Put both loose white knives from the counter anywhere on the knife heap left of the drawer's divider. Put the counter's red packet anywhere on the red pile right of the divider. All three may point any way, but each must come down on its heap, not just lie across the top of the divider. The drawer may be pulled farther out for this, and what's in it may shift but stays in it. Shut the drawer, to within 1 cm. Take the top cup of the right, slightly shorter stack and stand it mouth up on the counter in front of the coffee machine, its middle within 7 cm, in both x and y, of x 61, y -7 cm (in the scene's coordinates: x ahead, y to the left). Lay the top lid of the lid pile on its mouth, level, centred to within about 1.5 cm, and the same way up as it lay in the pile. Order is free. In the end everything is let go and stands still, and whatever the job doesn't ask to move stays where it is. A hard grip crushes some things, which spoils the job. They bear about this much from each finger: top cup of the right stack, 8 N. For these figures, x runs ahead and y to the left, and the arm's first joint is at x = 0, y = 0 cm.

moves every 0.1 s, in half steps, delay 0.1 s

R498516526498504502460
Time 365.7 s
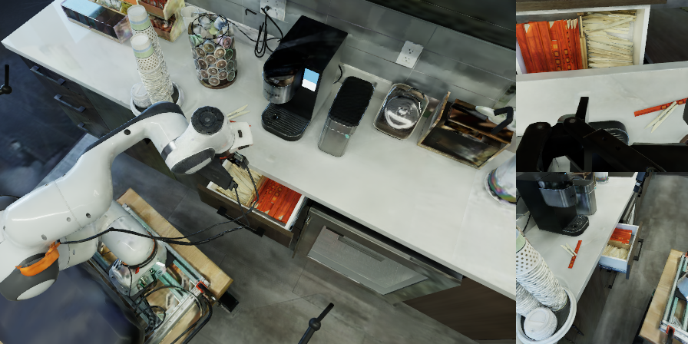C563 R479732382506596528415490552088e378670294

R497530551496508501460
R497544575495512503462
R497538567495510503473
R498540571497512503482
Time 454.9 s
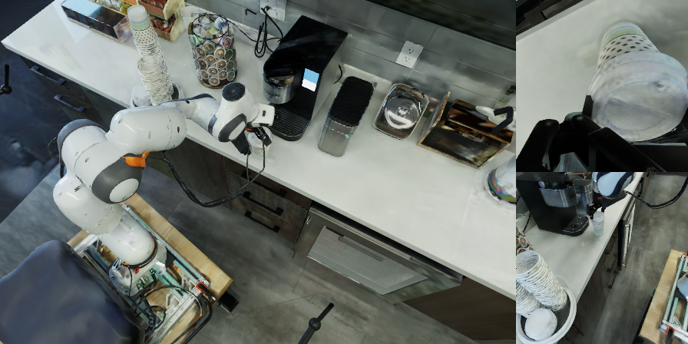C563 R507771429526595518444500583079e413664341

hold
hold
hold
hold
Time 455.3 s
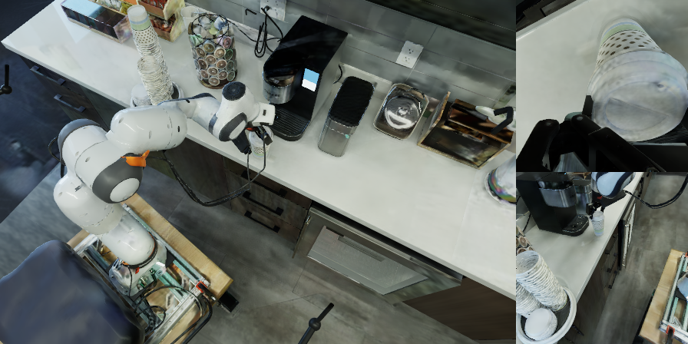C563 R507771430526595518444500583079e413664341

hold
R498500498498500502514
R498500498498500500508
R498500498498500500508
hold
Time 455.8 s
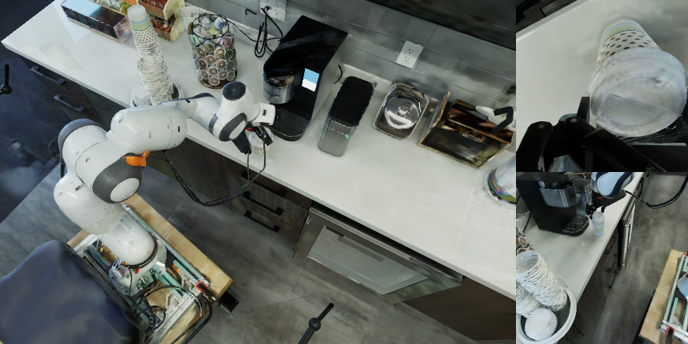C563 R507771430526595518444500583087e413664341

hold
hold
hold
hold
hold
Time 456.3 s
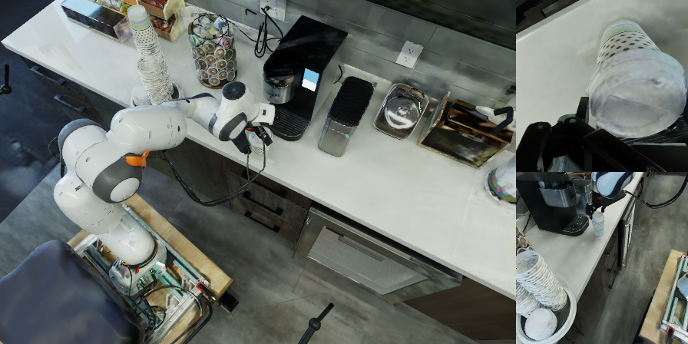C563 R507771430526595517444500583088e413664341

hold
hold
R498484500
R498470500
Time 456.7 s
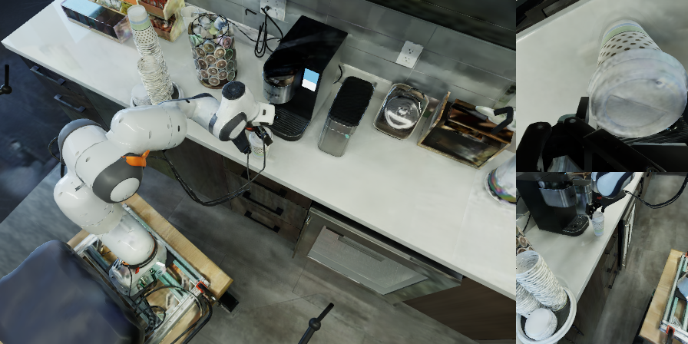C563 R507771430526595517444501583088e413664341

R489446493
R480428487
R468410478
R458398470
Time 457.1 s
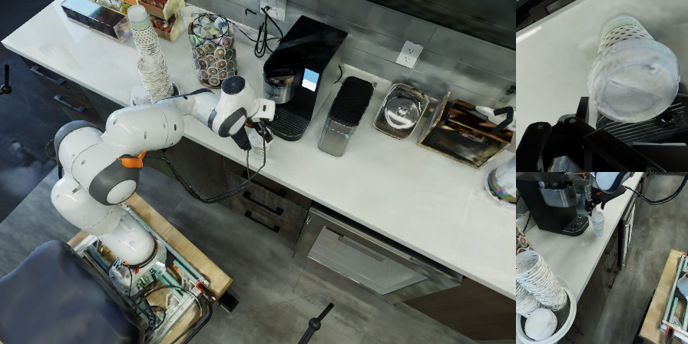C563 R507764429526595516444501583088e411663339

R465424476
R473454482
R484484488
R490504491
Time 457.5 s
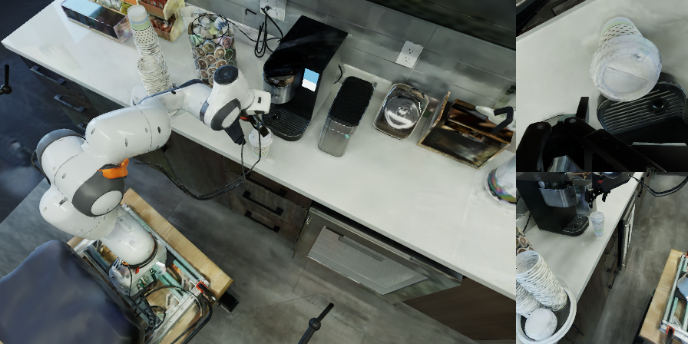C563 R503752427526595517444501583088e406661332

R491510494
R491510494
R493506494
R495502497
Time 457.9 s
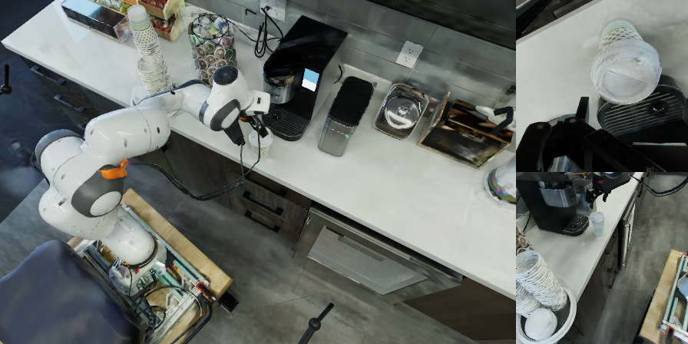C563 R503753426526595516444501583088e405661332

R496498499
R498496500
R500496502
hold
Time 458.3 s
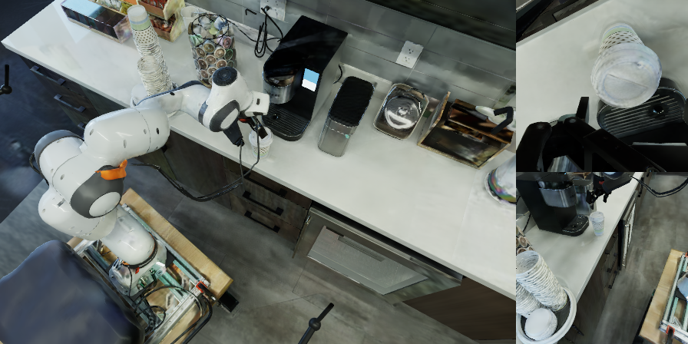C563 R502754426525595516444501583088e405661332

hold
hold
hold
hold
